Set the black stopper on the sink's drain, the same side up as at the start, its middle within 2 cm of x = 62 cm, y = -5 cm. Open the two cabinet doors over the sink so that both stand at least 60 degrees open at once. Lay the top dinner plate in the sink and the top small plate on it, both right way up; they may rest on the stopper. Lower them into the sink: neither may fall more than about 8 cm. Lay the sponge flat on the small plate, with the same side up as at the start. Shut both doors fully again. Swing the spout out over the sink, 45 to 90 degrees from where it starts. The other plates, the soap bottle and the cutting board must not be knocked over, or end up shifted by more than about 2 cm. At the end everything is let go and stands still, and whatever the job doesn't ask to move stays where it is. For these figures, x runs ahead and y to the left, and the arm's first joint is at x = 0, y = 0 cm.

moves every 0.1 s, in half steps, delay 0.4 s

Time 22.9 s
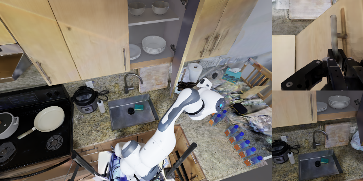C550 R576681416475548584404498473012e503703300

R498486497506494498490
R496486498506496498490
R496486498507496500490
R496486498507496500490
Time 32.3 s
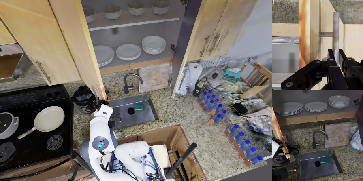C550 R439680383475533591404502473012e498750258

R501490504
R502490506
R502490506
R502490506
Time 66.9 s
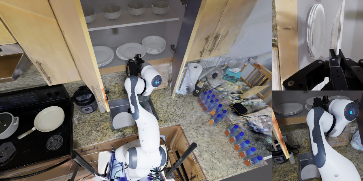C550 R500667461463520591491402518006e516709299

R486662390502466486495e533632412
R488672403494472479495
R491678416489476476495
R491684436485480474495
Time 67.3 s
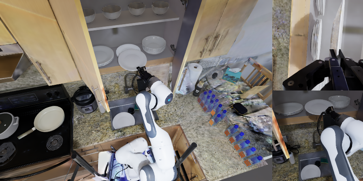C550 R503680443448512585489401507006e530726284

R489686450482480473495
R484686469479482473495
R482686483476482473495
R477684503474482472495
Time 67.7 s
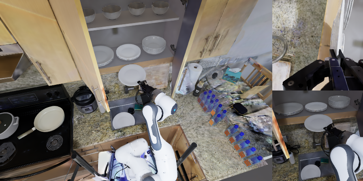C550 R505705431442524578477404513006e529738274

R475684517472482474495
R474682535469482473495
R474684545468482474495
R473680556468480474495
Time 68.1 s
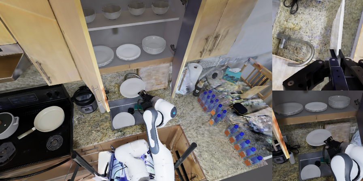C550 R505731428443543570462411524006e525740270

R468676567469478476495e519376627
R464672578470476478495e527374653
R463672584471474479495
R463670586474470482495
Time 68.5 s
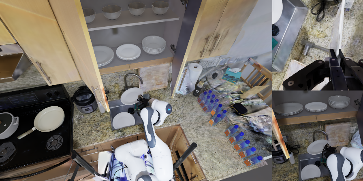C550 R503757432446562558450422537006e525731277

R464668588478468484495
R463666584481460489495
R460666579484456495495
R458656567490450503495
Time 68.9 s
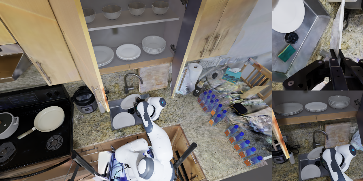C550 R499782441448575541439434543006e528716297

R468616550496458505495
R468602540500456510495e510512651
R470574523501464512495e517522608
R460598513503452523495
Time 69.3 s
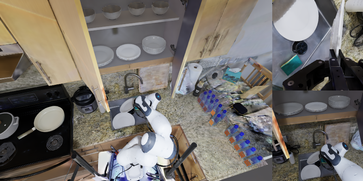C550 R494807452444580523429440537006e532707325

R448626505503440533495
R439654496505432542495
R430674491505430549495
R429684486503438550495
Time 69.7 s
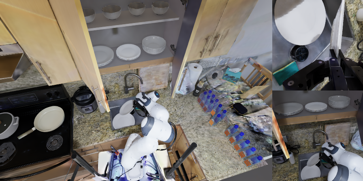C550 R493821458441580513424440524006e535710348

R433688486502448549495
R441674490502460539495e575704591
R449656489502470532495e549680573
R454620490501480524495
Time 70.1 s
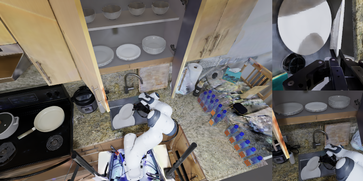C550 R490843458431572495428431499006e546725364

R457592487499484518495
R461554485498486514495
R461526482499486511495
R461510479497486510495
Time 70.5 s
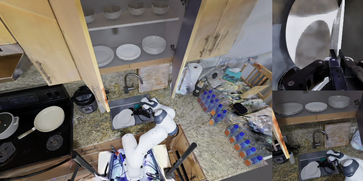C550 R488868458424564486437423489006e555748375

R463504475499486508495
R462504471498486507495
R461504469498486507495
R465506474498490507495
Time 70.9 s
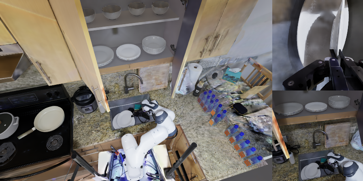C550 R487875460422562486439421489006e557757378

R475506481499494506495
R487502487
R497498492
R502496496
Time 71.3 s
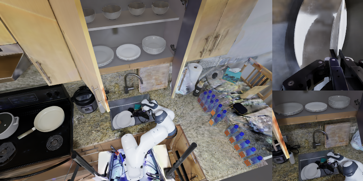C550 R484875458422560482441420487006e556758379

R502494499
R503492500
R502492499
R502494499
